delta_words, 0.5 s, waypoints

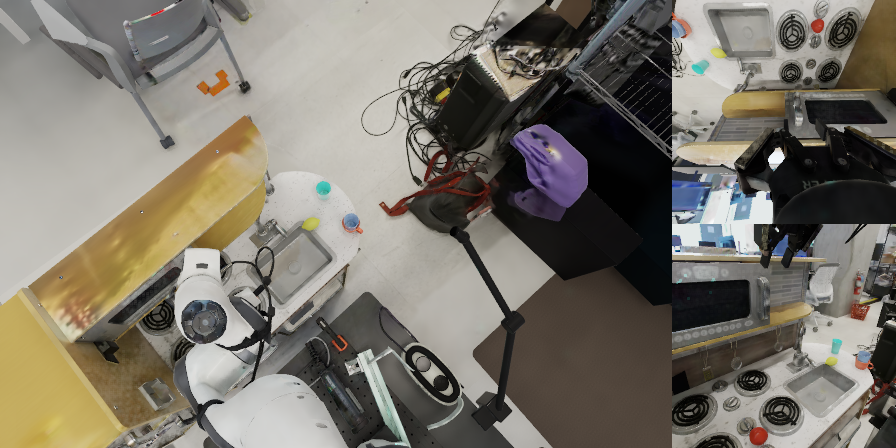R -319 998 165, -33 87 36, -73 0 -68, 52. Camera 1478, 0 96 27, 100 0 0

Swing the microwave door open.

R left 23 down 54 away 19 open 1
